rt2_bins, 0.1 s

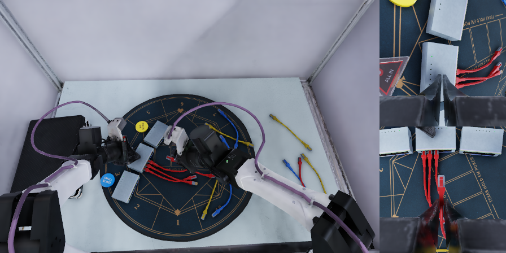R 320 69 117, 30 71 -64, 91 -41 -3, 6. L 366 225 45, 51 -56 -65, -27 -82 50, 0. Camera 63 48 837, 47 -2 -88, 0 -100 2

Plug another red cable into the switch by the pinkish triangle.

0 130 131 119 128 127 128 255 128 128 128 128 128 129 255
